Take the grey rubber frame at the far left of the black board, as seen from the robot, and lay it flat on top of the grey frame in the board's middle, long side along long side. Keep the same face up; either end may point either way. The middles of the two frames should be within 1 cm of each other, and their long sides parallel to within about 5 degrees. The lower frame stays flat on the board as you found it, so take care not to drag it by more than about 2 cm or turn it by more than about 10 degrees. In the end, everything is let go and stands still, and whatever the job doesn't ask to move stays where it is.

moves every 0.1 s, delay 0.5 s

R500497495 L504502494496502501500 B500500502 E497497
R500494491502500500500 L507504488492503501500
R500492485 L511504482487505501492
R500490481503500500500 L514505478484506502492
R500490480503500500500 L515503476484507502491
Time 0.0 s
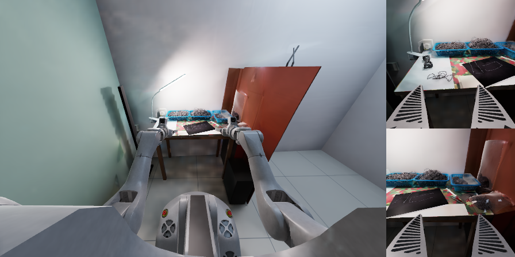C530 R561611440498542591600499502119e553591283 L451614438501545589600501499119e439591282 E500530

R500492479503500500500 L512505475487507501495
R500495487 L506500487490503501500
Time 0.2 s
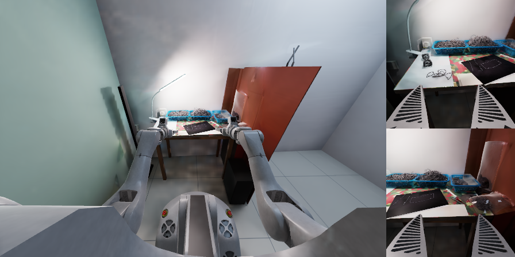C530 R561609439498541591600499503119e553591282 L452615437502548588600501497119e439590283 E500530

R499496486501500500500 L499504484486502505494e439445531
R499492483502500500500 L501504478480503506494e443428541
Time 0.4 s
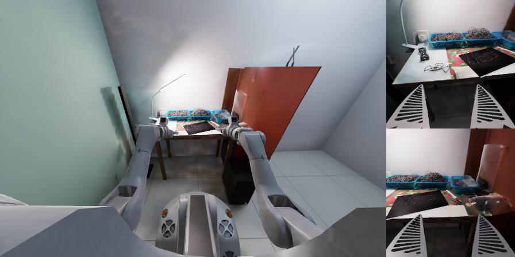C530 R561607436498540592600499502119e553593279 L454617432504557582600501494113e438588287 E500530

R499491480502500500500 L501506465476503506491e451421544
R499491480502500500500 L499508455473503506494e462419544
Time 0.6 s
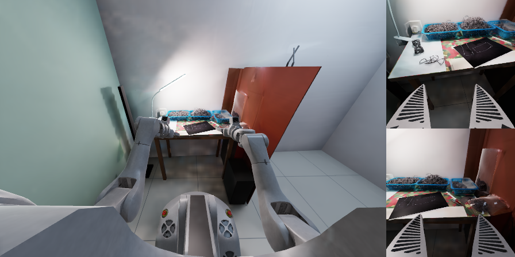C530 R561604433498537593600499502119e553594276 L459618427509565576599501488107e435585291 E500530

R499495487 L491505461477501506500e469430536
R499497488501500499500 L489505457476499506493e462404536
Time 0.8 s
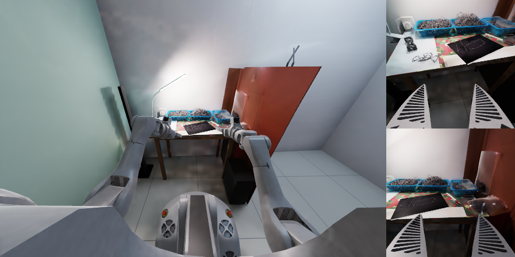C530 R561603430498536593600499502119e553596273 L462619425512567573599499484104e428582292 E500530

R499494486502500499500 L490505454476497506493e465386536
R500494486 L481503460479494505500e474394529
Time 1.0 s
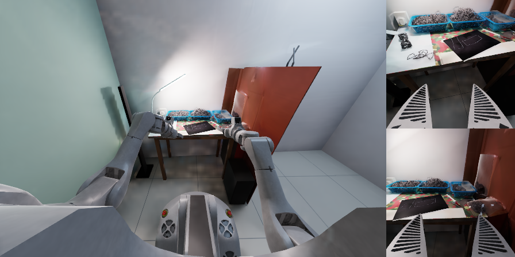C530 R561600427498534594600499502119e553596270 L466620423514572568598499481097e423576296 E500530

R500494487502500500500 L471503462480489506493e485399524
R500493486 L473498467482487505493e498412519
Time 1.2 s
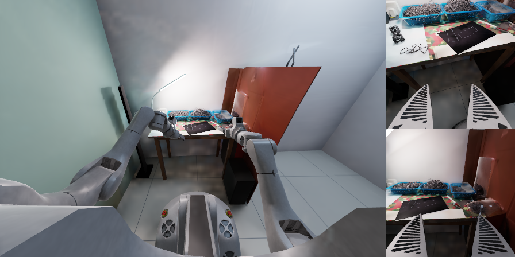C530 R561598424498532595600499502119e553597267 L470622419515578561597499478092e419568301 E500530

R500493486502500500500 L484492475486489504500e508429515
R500493487 L496488481491491503494e514443512
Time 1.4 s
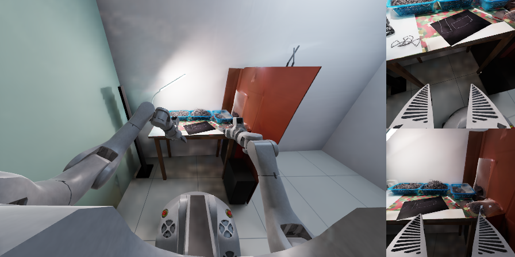C530 R561597422498531595600499502119e553598265 L476623412516584552596498473086e415557306 E500530

R500493486502500500500 L507487484493494502494
R500493486502500500500 L515491481493496501500
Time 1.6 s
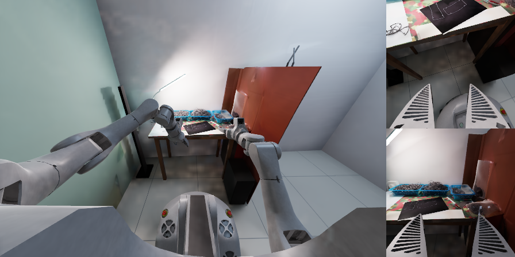C530 R561595419498530595600499502119e553599262 L478627403515590541596497472083e412543311 E500530

R499494487502500500500 L514497478493496502493
R499492489502500500500 L513498479493497502493
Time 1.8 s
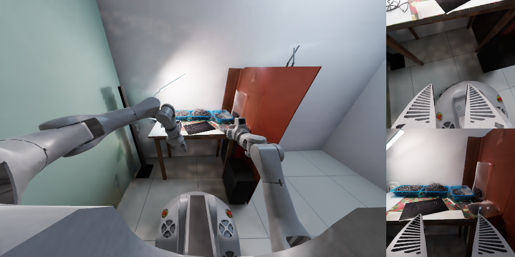C530 R561594417498529596600499502119e553599260 L475630393509595528598497478076e412529315 E500530

R499493490502500500500 L513497483494498501500
R499494491 L510498487496498501500
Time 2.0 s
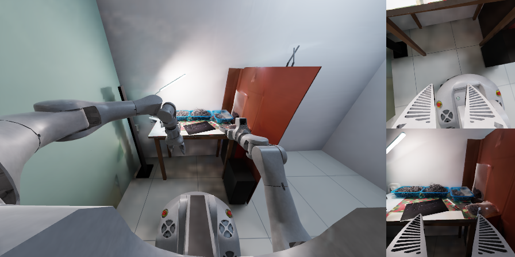C530 R561592414498528596600499502119e553599257 L474630388506598521599497484072e415519317 E500530

R499497494 L506499492497498501500
R500498496501500500500 L505499493498499501496
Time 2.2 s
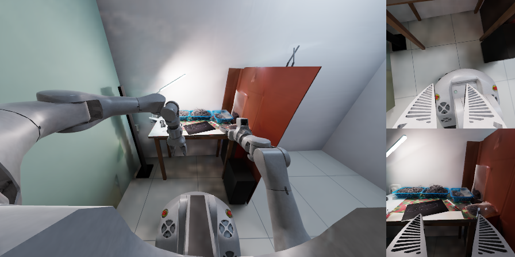C530 R561591411498526596600499502119e553600255 L477630382504599515599497487068e419514319 E500530

R500499496 L504500492498499500500e513485502
R499497496 L505500492497499500500e515484501
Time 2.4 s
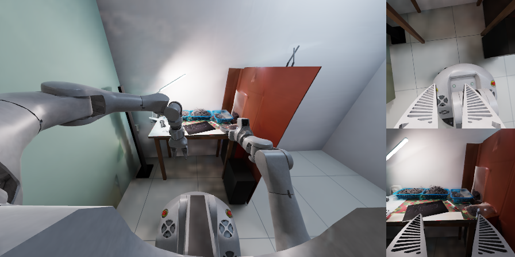C530 R561589409498525597600499502119e553600253 L480630377503600509599498489062e423510320 E500530

R499497496 L507495498
R500499496501500500500 L505498497499499500500
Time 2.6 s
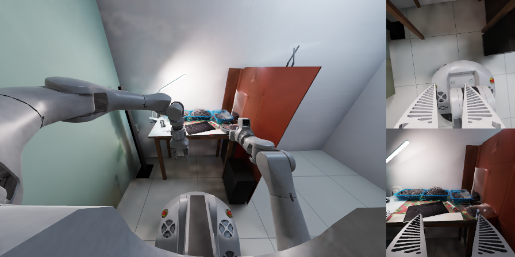C530 R561588408498524597600499502119e553600251 L481630375502600506600498491062e425508321 E500530

R500500497 L504500494e512489501
R499498497 L503501494498499501500e516487501
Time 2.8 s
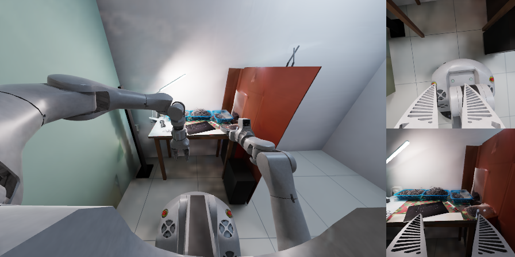C530 R561588407498524597600499502119e553600251 L481631372502600504600499492059e427507322 E500530

R499497497 L506495499
R500499498 L504498500
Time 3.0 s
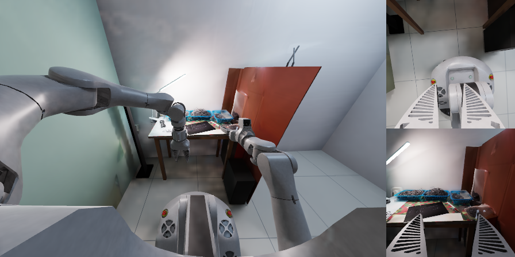C530 R561587407498523597600499502119e553600250 L482631371502600502600498492058e430504322 E500530

hold
Le506495500
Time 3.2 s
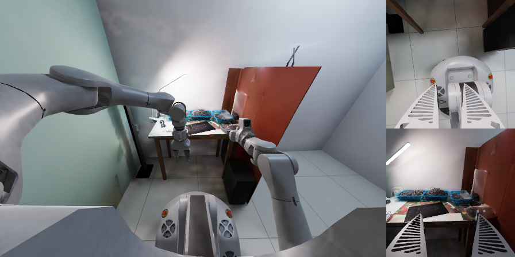C530 R561587406498523597600499502119e553600249 L483631370502600501600498493058e431503322 E500530

Le506495500
L503497501
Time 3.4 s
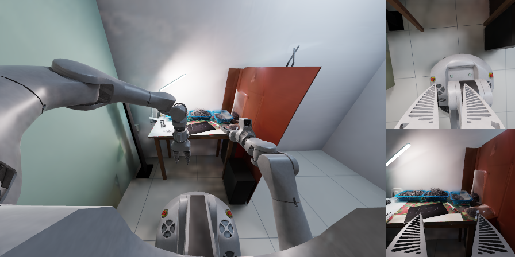C530 R561586406498523597600499502119e553600249 L483631369501600500600499494058e433501322 E500530

hold
hold
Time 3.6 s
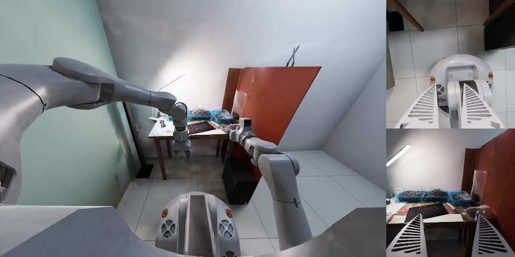C530 R561586405498522597600499502119e553600248 L484631369501600500600499493058e434500322 E500530

hold
B505500500
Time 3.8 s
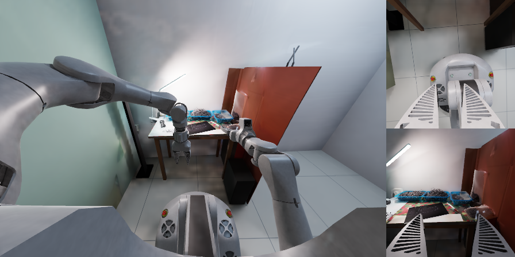C530 R561586405498522597600499502119e553600248 L484631368501600499600499494058e435500322 E500530

B510499500
B515499500
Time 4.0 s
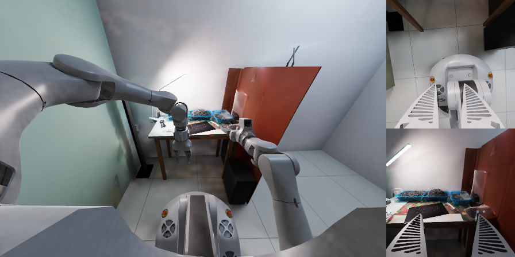C530 R561586405498523597600499502119e553600248 L484631369501600500600499493058e435499322 E500530

B519499500
B521499500
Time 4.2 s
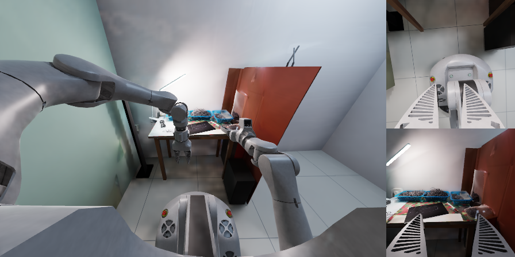C530 R561586405498523597600499502119e553600248 L484631368501600500600499494058e435499322 E500530

B522499500
B522499500
